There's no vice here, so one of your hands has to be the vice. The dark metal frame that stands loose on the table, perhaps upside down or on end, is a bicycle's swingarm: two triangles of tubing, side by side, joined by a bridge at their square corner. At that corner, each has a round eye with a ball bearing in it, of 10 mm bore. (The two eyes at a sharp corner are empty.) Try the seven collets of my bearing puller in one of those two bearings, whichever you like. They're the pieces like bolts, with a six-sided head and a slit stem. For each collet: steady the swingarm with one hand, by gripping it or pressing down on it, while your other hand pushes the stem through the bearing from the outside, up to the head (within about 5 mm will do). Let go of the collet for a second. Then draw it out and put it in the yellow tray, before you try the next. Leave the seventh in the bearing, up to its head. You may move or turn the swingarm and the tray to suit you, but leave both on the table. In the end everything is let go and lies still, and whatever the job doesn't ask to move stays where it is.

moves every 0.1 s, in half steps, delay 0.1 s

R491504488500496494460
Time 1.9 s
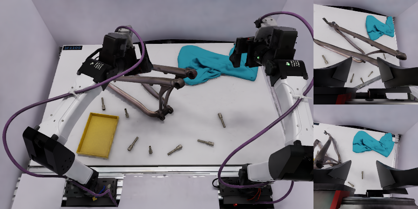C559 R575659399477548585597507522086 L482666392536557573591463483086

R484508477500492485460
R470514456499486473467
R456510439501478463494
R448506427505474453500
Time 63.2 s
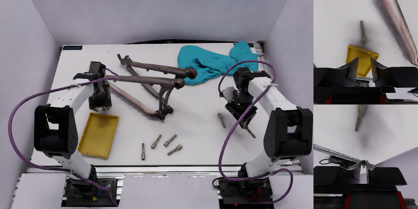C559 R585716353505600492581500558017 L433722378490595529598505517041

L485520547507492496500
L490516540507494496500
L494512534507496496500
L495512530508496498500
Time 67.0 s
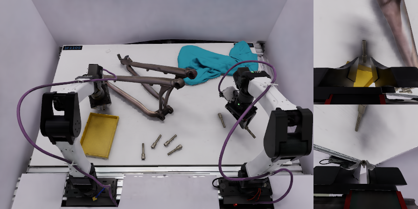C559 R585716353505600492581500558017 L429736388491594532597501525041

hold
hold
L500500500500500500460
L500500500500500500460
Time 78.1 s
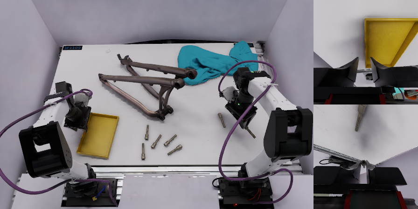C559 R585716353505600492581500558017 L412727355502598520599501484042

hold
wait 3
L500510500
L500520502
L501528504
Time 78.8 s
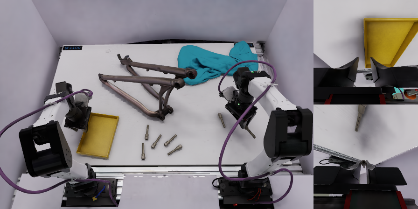C559 R585716353505600492581500558017 L412728355503598519599500484042

L501524504
L500520506
L500516508
L500518508
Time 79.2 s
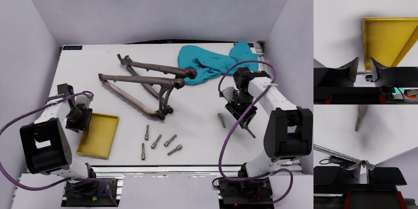C559 R585716353505600492581500558017 L412731354503598518599500484042

L501518506
L501518506
L501516506
L501512504
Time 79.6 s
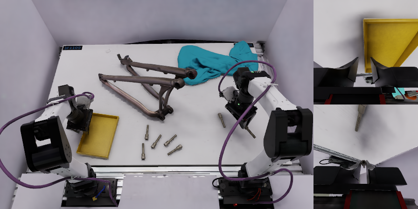C559 R585716353505600492581500558017 L412734355503598519599500484042

L501508504
L501504504
L501504504
L500504502
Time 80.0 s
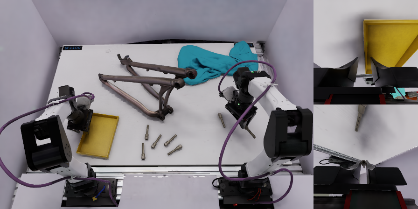C559 R585716353505600492581500558017 L412735355503598519599500484042

hold
hold
hold
hold
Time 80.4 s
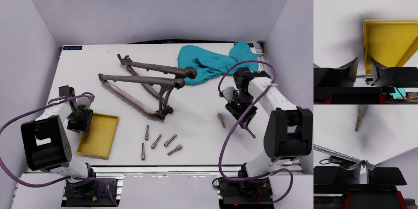C559 R585716353505600492581500558017 L412735355503598519599500484042

hold
hold
L500500498500500500460
L500500498500500500460
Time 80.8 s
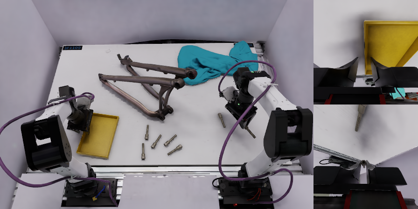C559 R585716353505600492581500558017 L412735355503598520599500485035

L500500500500502500472
L498500499500502502494
L498500499500502502493
L498500499500502502493
L498490499
L498482500
L503468497500500500493
L509456496
L529438493503494497493
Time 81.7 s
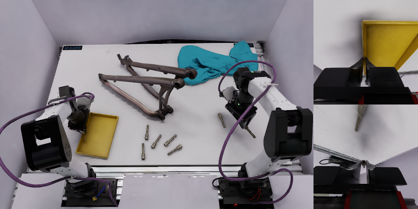C559 R585716353505600492581500558017 L412735355503598519599500485008

L550424487505490495493
L572422484506482492493
L583426479506478490493
L580436475503474489493
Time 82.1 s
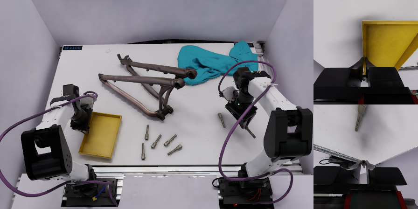C559 R585716353505600492581500558017 L419728353503598520599500486008

L581446469503472487493
L582452465501468487493
L583456462501468487493
L586464455499466488493
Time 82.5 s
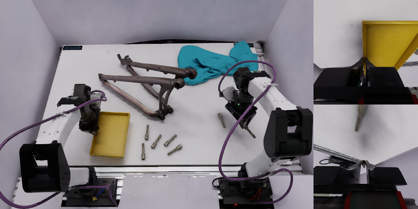C559 R585716353505600492581500558017 L431722349505597522600497494008

L584472450497462486493
L580476449497462488493
L580478449495462489493
L580480451498460490493
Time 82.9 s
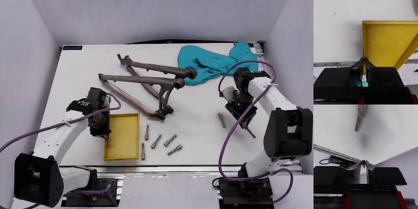C559 R585716353505600492581500558017 L444719342506597523600493505008

L575482456498462492493
L576484460499462494493
L577484464500462494493
L573482471501464496493
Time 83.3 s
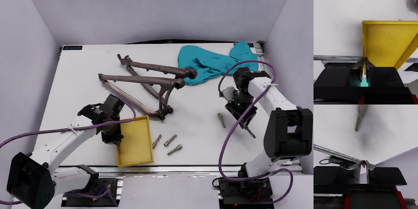C559 R585716353505600492581500558017 L457719335505598521598491515008

L579480480503464495493
L583478487503466497493
L590472496507468496493
L596468502511472495493
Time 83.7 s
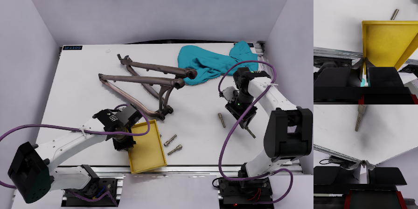C559 R585716353505600492581500558017 L468719329502598520597493524008

L597468506512474497493
L595470507512476499493
L596470511512478499493
L596470511513480501493
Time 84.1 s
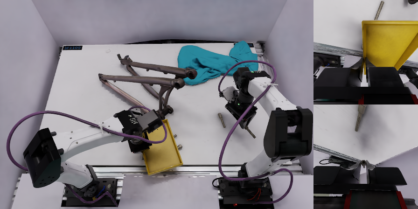C559 R585716353505600492581500558017 L482718327499597523595494530008

L592470514513482501493
L593470516513484503493
L591472518513486503493
L583472518513486503493
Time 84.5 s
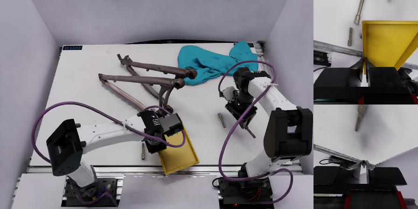C559 R585716353505600492581500558017 L497717327496597526594494534008

L584474520513488503493
L582474520514488505493
L568474522512490505493
L568478524512490505493
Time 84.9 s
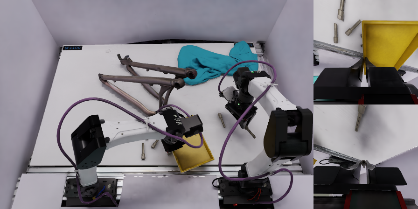C559 R585716353505600492581500558017 L512717329494596528593495536008

L565482527510490506493
L550480524508492506493
L552492532505490505493
L545500538501488506493
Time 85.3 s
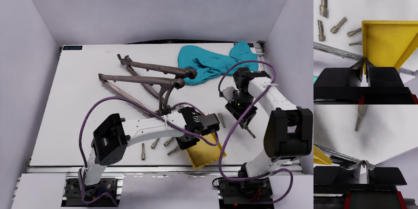C559 R585716353505600492581500558017 L523718332491595530592496539008

L539498538501488504493
L526516545496484501493
L505526550492480500493
L497528554487478497493
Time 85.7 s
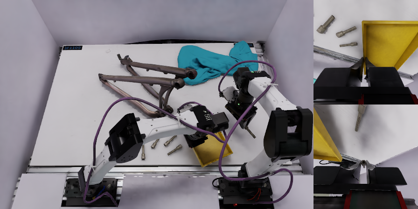C559 R585716353505600492581500558017 L530723336488595528591499542008

L503514543491482496493
L508510531492486492493
L514504521495490489493
L513504519495490487493
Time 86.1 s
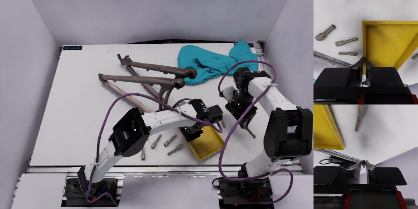C559 R585716353505600492581500558017 L528730343483596521587504549008

L509508518496490491493
L501512518494490493493
L500508515497492495493
L501508510497494497493
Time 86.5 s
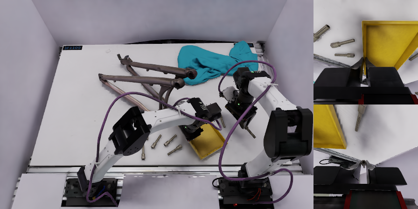C559 R585716353505600492581500558017 L529732344486597519586502551008

L502506508497494497493
L504508507499494496493
L500512508497494497493
L498510507498494499493
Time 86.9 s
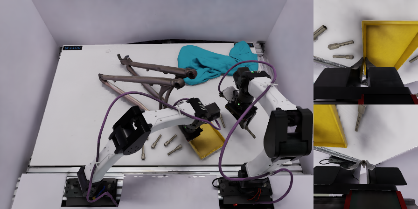C559 R585716353505600492581500558017 L529734345488598518585501552008

L496506507
L493502506
L493502506
L491502506
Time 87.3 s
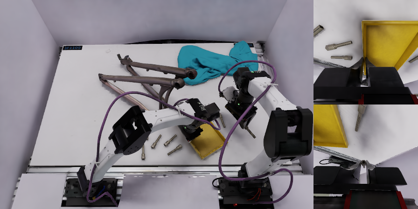C559 R585716353505600492581500558017 L530735345489598518585500552008

L491502506
L493502504
L492502502
L494502500
L495500497
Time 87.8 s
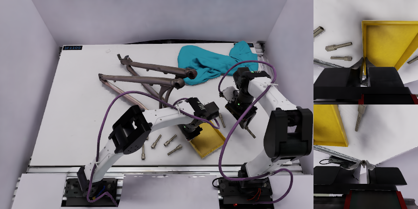C559 R585716353505600492581500558017 L529735346489598518584500554008

L495500497
L495500497
L495500497
L495500497
L495500497
L495500497
L495500497
L495500497
L496500499499500502523
L496500499499500502523
L496500499500502500521
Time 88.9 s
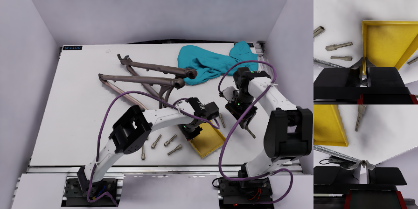C559 R585716353505600492581500558017 L528736346487598517584502554018

L509494502
L513494503505502495500
L513494503505502495500
L511494503503502495500
L511488503503502495500
L511482503503502495500
L511470503503502495500
L511458503503502495500
L511448495506500492513
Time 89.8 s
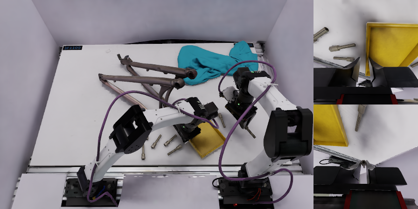C559 R585716353505600492581500558017 L527736346486598516584504555030

L507442486511496493513
L495444470518488489510
L486442460527482483500
L474442463531478476500
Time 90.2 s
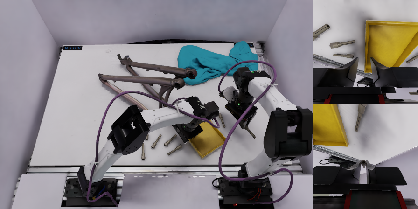C559 R585716353505600492581500558017 L527732344487598518582501557043

L479442483533476467500
L470442514531474459500
L461444533528474458500
L450446548522476457500
